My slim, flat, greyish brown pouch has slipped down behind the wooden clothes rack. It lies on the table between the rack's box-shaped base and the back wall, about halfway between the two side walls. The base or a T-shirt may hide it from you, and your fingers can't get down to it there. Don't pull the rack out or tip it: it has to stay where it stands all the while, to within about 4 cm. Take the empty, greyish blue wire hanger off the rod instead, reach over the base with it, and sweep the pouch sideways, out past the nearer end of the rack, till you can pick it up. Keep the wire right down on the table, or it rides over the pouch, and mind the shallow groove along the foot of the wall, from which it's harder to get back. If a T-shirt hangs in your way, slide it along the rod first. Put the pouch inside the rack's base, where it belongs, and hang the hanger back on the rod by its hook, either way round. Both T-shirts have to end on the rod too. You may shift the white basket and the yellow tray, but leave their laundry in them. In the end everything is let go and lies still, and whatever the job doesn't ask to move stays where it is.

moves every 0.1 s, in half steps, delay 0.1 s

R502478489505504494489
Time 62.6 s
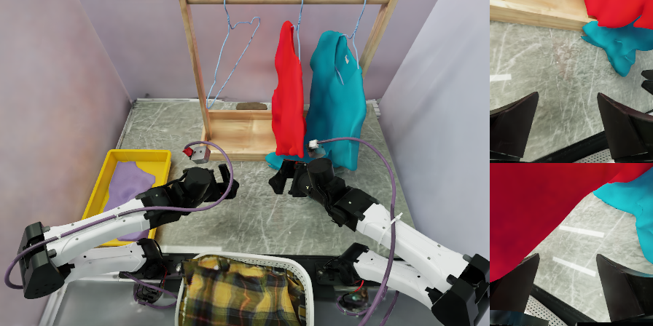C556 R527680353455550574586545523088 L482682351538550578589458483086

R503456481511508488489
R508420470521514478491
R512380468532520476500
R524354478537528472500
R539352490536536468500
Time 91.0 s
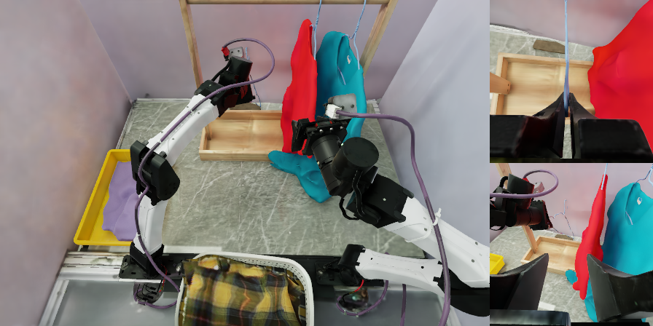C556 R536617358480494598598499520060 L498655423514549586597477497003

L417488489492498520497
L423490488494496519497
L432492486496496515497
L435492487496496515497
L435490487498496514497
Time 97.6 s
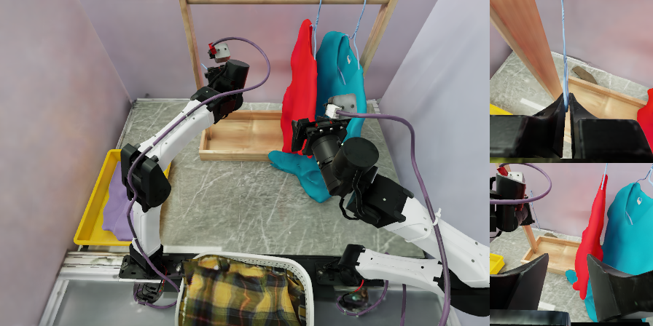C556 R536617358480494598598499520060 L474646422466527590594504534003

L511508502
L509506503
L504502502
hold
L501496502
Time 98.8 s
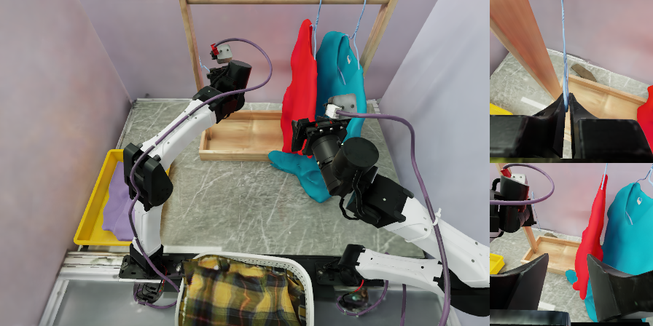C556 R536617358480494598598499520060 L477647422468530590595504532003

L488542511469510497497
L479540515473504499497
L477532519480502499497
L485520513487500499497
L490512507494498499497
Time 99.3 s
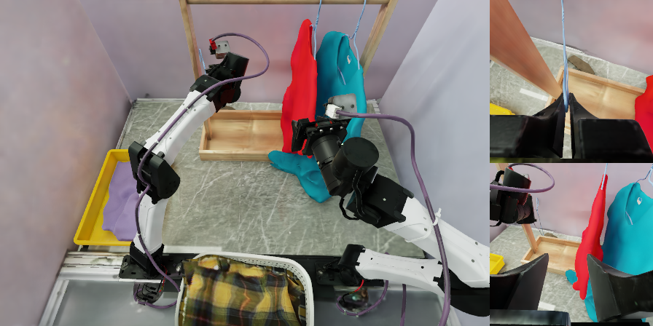C556 R536617358480494598598499520060 L476649426473540588596504528003

L497514502
L502516499498496501497
L514520495500496503497
L523522491502496503497
L532526490505494507497
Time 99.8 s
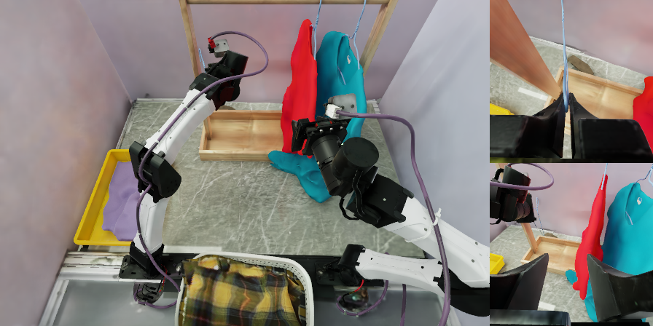C556 R536617358480494598598499520060 L477649425473540587596503529003

L542530487505496507497
L542530490505496507497
L541530496506496505497
L537530501505498504497
L534530503505500504497
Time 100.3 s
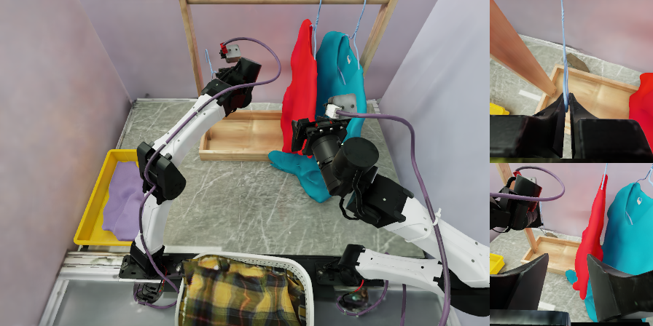C556 R536617358480494598598499520060 L484651423472536589596505529003

L528528505505502504497
L523526506505504504497
L521526505503506505498
L519522503502506503497
L522520500502506503497
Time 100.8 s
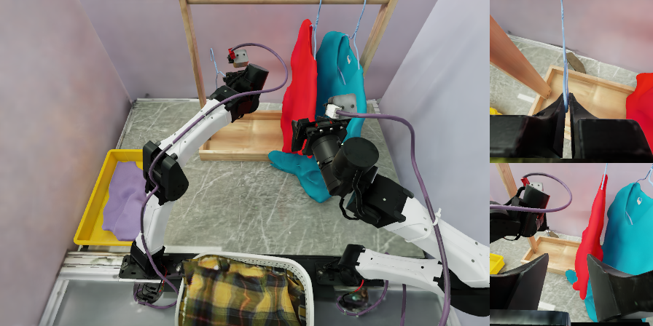C556 R536617358480494598598499520060 L488654424472533590596505528003

L524520500503506505498
L532524500503504505498
L536524499503504505498
L534522500
L529522504
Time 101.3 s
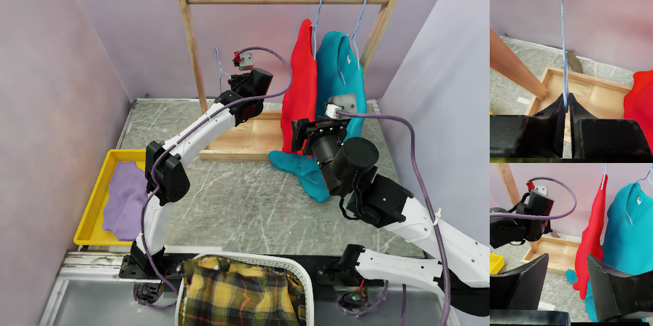C556 R536617358480494598598499520060 L493656424473530591596506526003

L523512501505502504498
L519502496507502503498
L517494483507504503498
L516488474508506504498
L512478465504512499497
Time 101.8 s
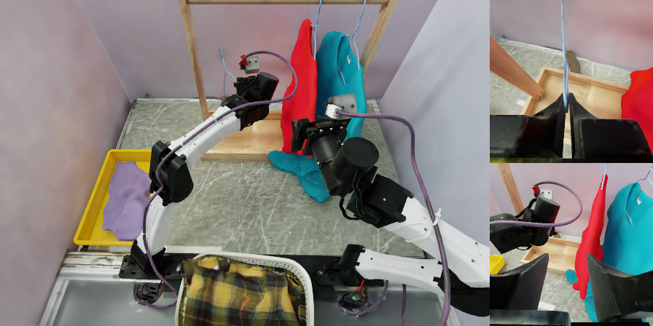C556 R536617358480494598598499520060 L496658423473528592596507526003

L509464460501518492497
L503450462495526482497
L500442466492532474497
L496444473489536471497
L492452479488536469498
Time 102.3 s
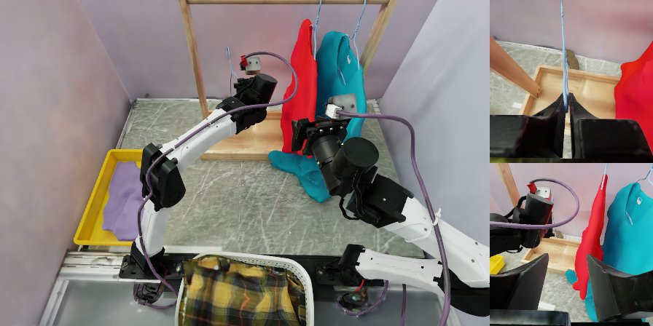C556 R536617358480494598598499520060 L499651417488531594599500512003

L479468490488532472497
L473482497486528476497
L476492497489520484497
L482494495492514489497
L481494494496508491497
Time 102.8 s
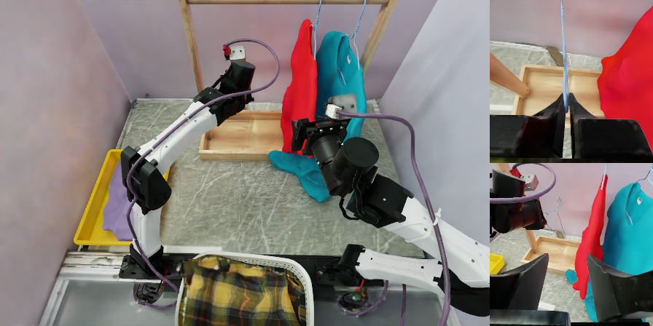C556 R536617358480494598598499520060 L495648419505538593599487500003

L478490493497504492497
L474486494498502494497
L475480496
L478480493
L483478493
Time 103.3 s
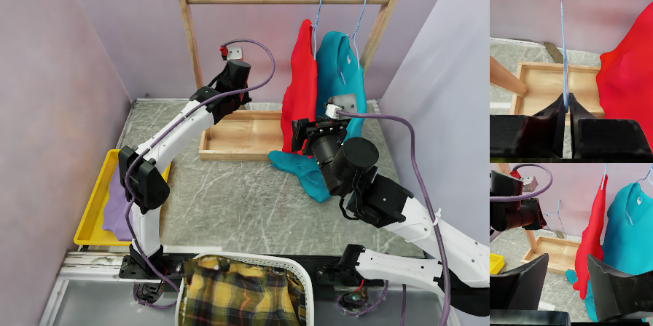C556 R536617358480494598598499520060 L495649419508540591599486498003

L483478493
L483478493
L483480493
L487488495
L494500499
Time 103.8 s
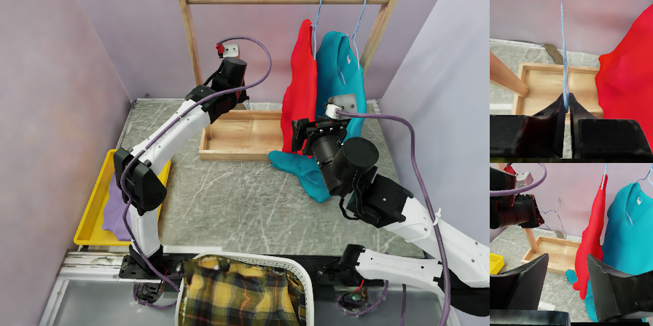C556 R536617358480494598598499520060 L492645417509538592599484498003

L502510503
L505512504
L505510504
L505510504
L503510505
L503510505
L503510505
L503510505
L503510505
L503508505
L502504503
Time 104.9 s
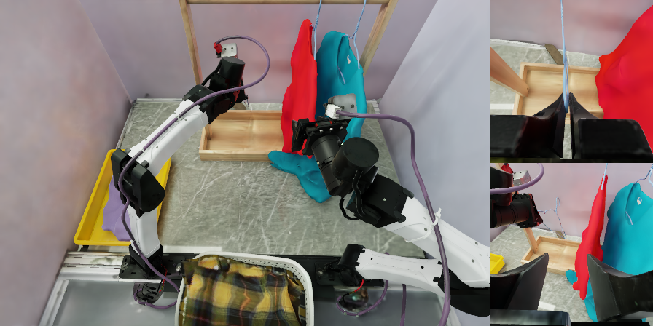C556 R536617358480494598598499520060 L492646418509539592599484498003

hold
L500496500
L500494500
L500494500
L500494500
L500494500
L504498502507484493497
L506500505512470486497
L518516502510462486497
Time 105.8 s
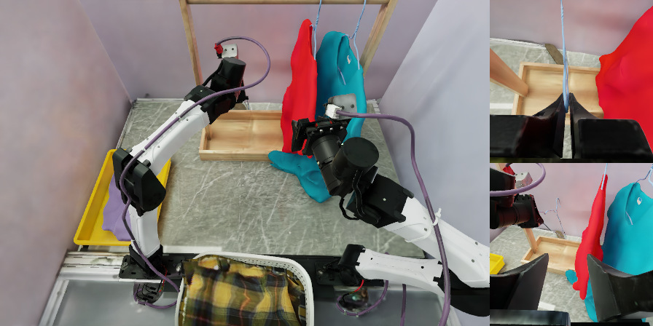C556 R536617358480494598598499520060 L492646419505537593598482502003

L532536500505462489497
L539548500495472493497
L534542503489480495497
L516516506489488495497
L505506504487496499497
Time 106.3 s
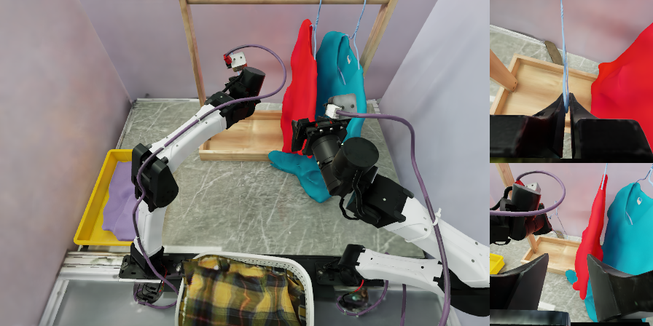C556 R536617358480494598598499520060 L500653420495537593596475515003

L498504501490498502497
L496502501492500503497
L487502499
L482502498497500502497
L471502496
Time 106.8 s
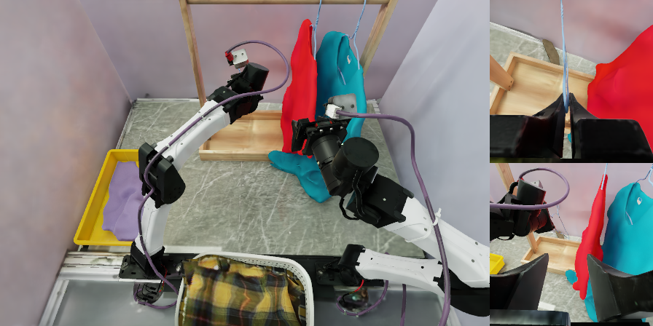C556 R536617358480494598598499520060 L501652422495539592595474516003

L458502493
L446498489495502503497
L437494483493504505497
L431494485493504505497
L434496485493504507497
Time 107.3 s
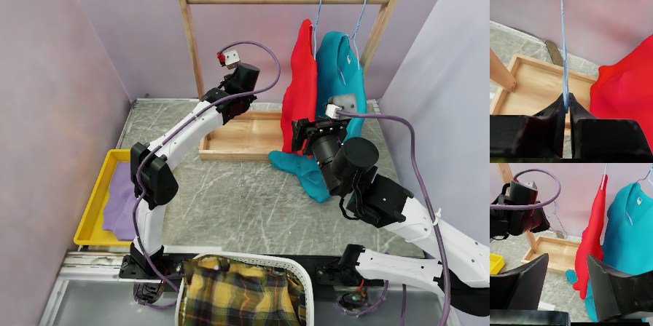C556 R536617358480494598598499520060 L494653422495539592594472517003

L436496486493504507497
L438498487494502509497
L438500487494500509497
L433500488494498512497
L440500488494496512498
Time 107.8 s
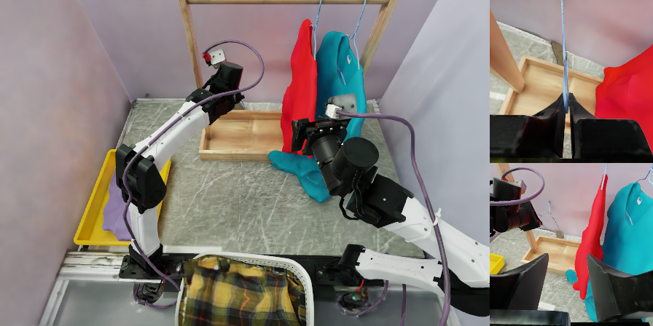C556 R536617358480494598598499520060 L485653423496540592594470517003

L443502488494496512498
L449502487494496512497
L452502487494496512498
L452502487494494512498
L458502485494494512498
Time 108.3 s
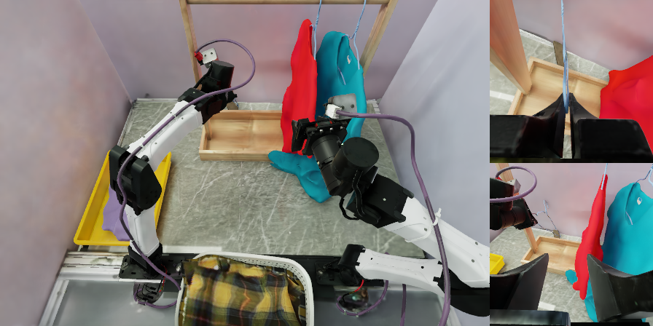C556 R536617358480494598598499520060 L480653424495540591594470518003

L458502485492494510498
L455502485492494510498
L451502485492494510498
L454502483492494510498
L460502481494494512497
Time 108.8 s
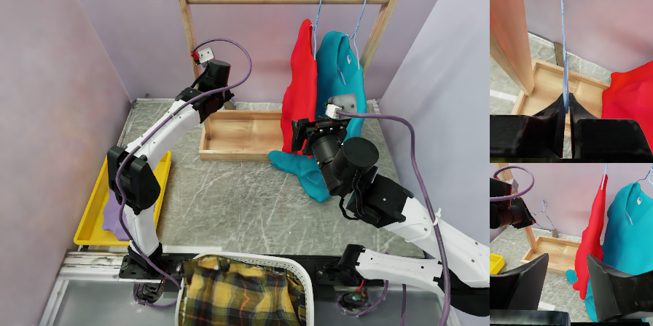C556 R536617358480494598598499520060 L477653424494541591593470520003

L469502480494496512498
L472502481494496512497
L472502481494496512498
L472502481494496512498
L472502481494496512498
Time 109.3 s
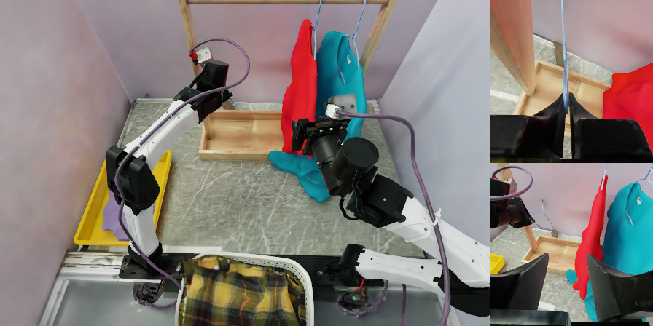C556 R536617358480494598598499520060 L477653424493541591593470520003

L474502484492496510498
L479504490494496509498
L487508499496496505498
L494508502
L498508501
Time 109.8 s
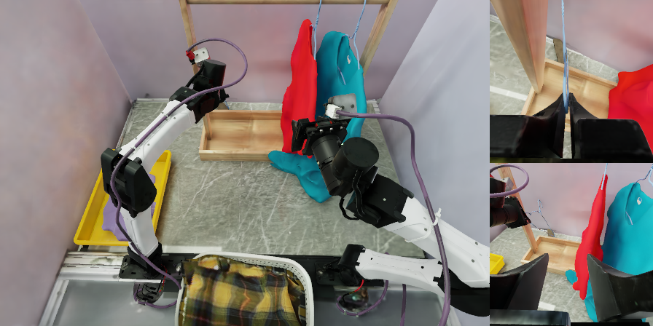C556 R536617358480494598598499520060 L474652422491542590594474522003

L500508503
L500508503
L501508502
L501506502
L501506502
L501506502
L502506503
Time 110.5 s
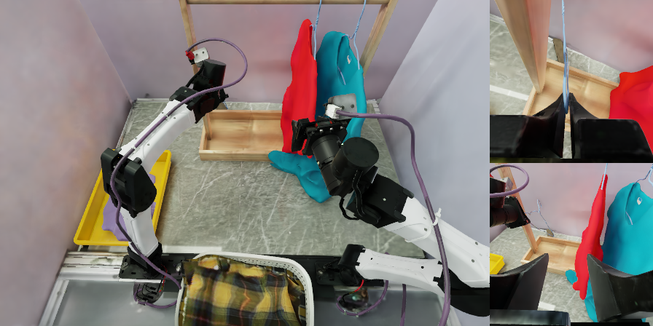C556 R536617358480494598598499520060 L473652421489542590594475523003

L504508502
L504506502
L505508504
L505508504
L505506504
L504506502
L504506502
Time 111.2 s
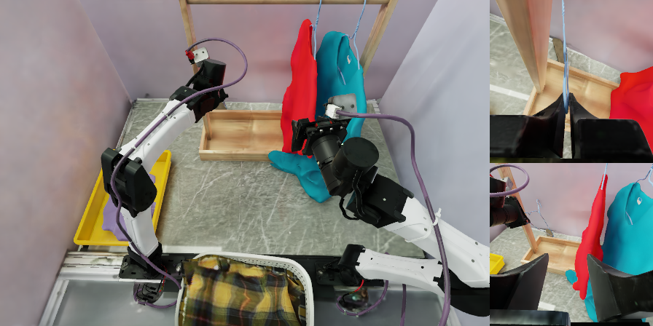C556 R536617358480494598598499520060 L473652422489542590594475523003

L504506502
L503506500
L508510497495502503498
L511514492493500507497
L518516490491500508497
L524516486491502511497
L523514484489502512497
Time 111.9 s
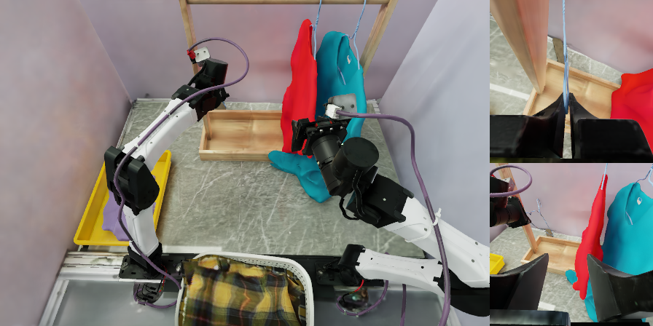C556 R536617358480494598598499520060 L474653423487543589594477524003

L519514485490502514497
L512512486489500515497
L506512488489500515497
L502510489487500516497
L496510491488498518497
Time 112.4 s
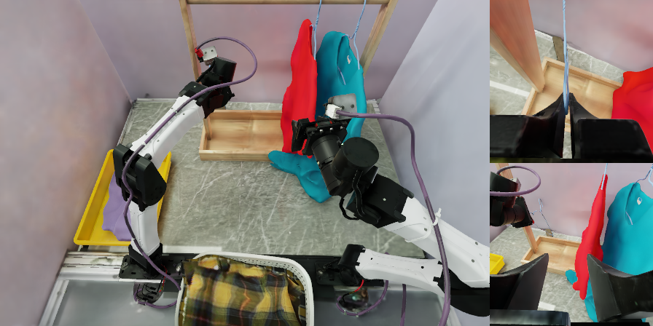C556 R536617358480494598598499520060 L477653423485545588595481525003

L493510490488498521497
L493510490488496521497
L492508491490496521497
L492502491492494520497
L487500492497488519497
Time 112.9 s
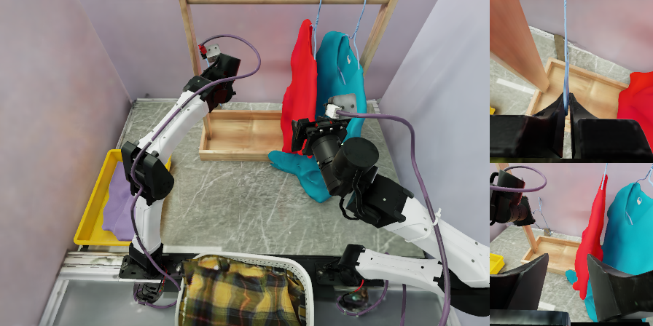C556 R536617358480494598598499520060 L476653425480547586595489528003

L487496495502482520497
L484502491509474520497
L483502490515468519497
L486508488520462515497
L492514489524460513497
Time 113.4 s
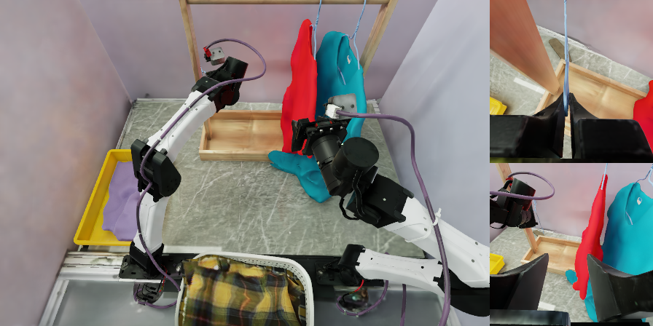C556 R536617358480494598598499520060 L473658425463543583591500541003

L503520493527462511497
L508518494525468507497
L508510497525474504497
L506502498521478502497
L509496499519484499497
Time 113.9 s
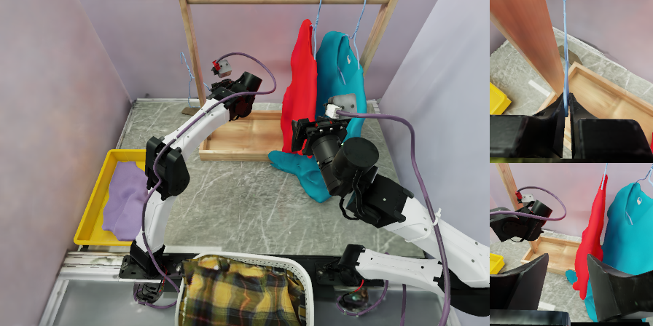C556 R536617358480494598598499520060 L473666425446533578583505556003

L510492500518486497497
L512486499515490497497
L514482500515494497497
L516484499512496496497
L518480497512498496497
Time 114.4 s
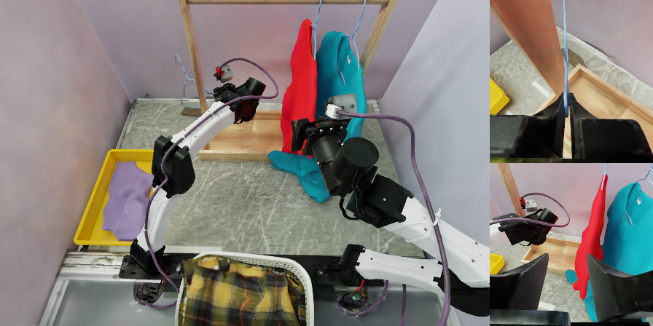C556 R536617358480494598598499520060 L472669426440530575579505561003

L518478497511498495497
L518476497511500495497
L517472496510502493497
L517472496510502493497
L517472496510502493497
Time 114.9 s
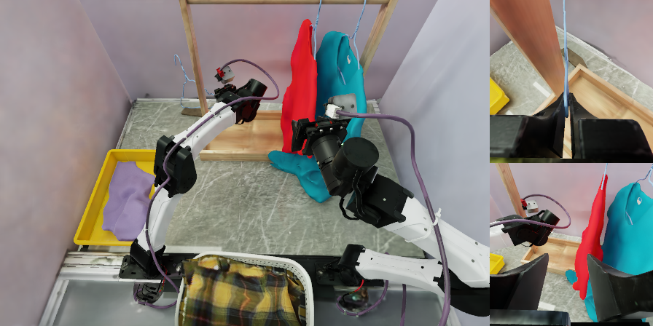C556 R536617358480494598598499520060 L472670426439529574578506562003

L517472496510502493497
L517472496510502493497
L515472497510502493497
L509472499510500493497
L503474500508498494497
L498474504508498494497
L497476502507498495497
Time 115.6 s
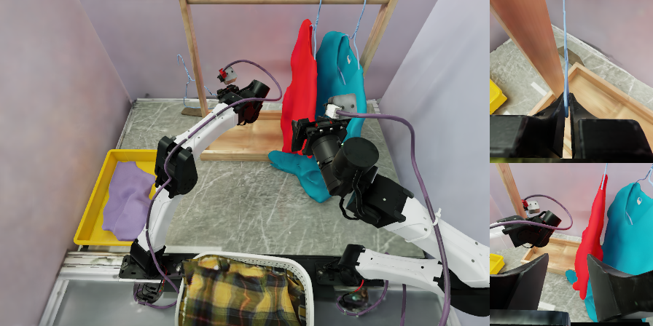C556 R536617358480494598598499520060 L475669426441528576579503561003

L496486501
L494490499
L494490499
L496494498
L499494498
